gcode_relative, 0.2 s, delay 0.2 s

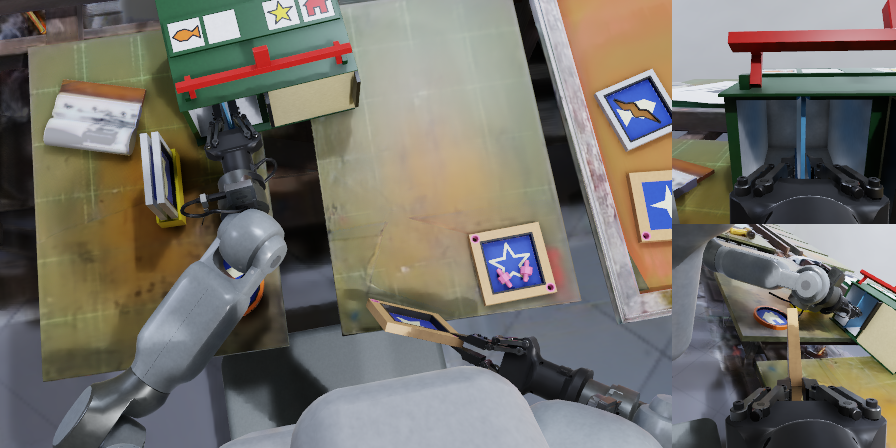R 160 -179 123, 55 71 -44, 83 -42 35, 14. L 627 104 67, 97 8 -22, 8 -100 0, 15. Camera 112 5 1153, 24 -4 -97, -18 -98 0

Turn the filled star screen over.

T1 G91 G1 X-1.0 Y4.0 Z-1.5 A6.0 B8.9 C-0.9 S0.0
T2 G91 G1 X0.0 Y0.0 Z0.0 A0.0 B0.0 C0.0 S15.7
